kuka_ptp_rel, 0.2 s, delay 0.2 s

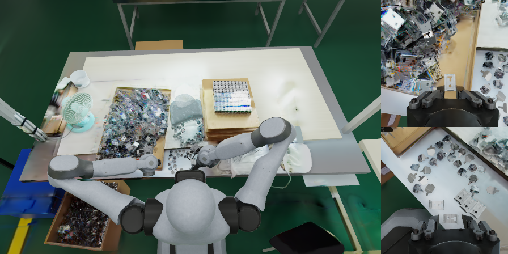R joints -122 -64 73 126 139 -22 27, 329 -34 61, 15 20 -97, 71 -70 -3, 46. L joints 130 29 -75 -134 -143 -1 -63, 367 214 64, 38 4 -92, 11 -99 1, 21. Camera -135 -1 1319, 52 -1 -86, -3 -100 -1

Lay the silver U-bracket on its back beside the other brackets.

R: PTP_REL {A1 -0.05, A2 4.97, A3 -1.42, A4 1.09, A5 -6.74, A6 1.70, A7 -4.60}
R: GRIP(53.5)
L: PTP_REL {A1 -1.77, A2 -5.31, A3 -0.38, A4 0.85, A5 -2.05, A6 5.18, A7 4.40}
L: GRIP(0.0)
